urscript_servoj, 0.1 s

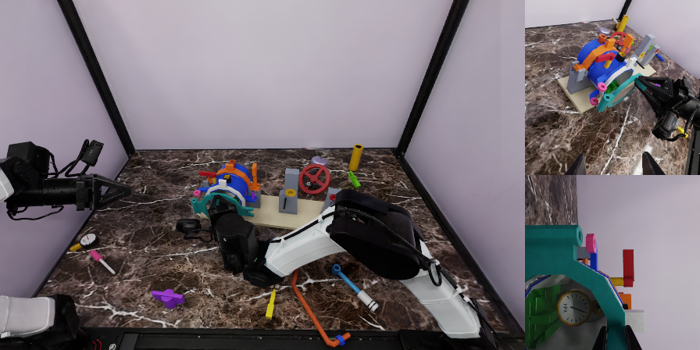R joints 77 134 81 54 52 -91, 298 113 147, 94 35 0, 0 -1 100, 13. L joints 18 67 52 -52 66 39, 264 323 220, 43 -82 -38, -72 -56 41, 44. Camera -173 -25 634, 76 3 -65, 2 -100 -2
servoj([1.3453, 2.3442, 1.4187, 0.9339, 0.9010, -1.5812]) # right
rq_move(221) # right
servoj([0.3210, 1.1709, 0.9141, -0.9067, 1.1576, 0.6805]) # left
rq_move(136) # left

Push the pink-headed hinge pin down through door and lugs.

servoj([1.3395, 2.3456, 1.4195, 0.9364, 0.8991, -1.5819]) # right
rq_move(255) # right
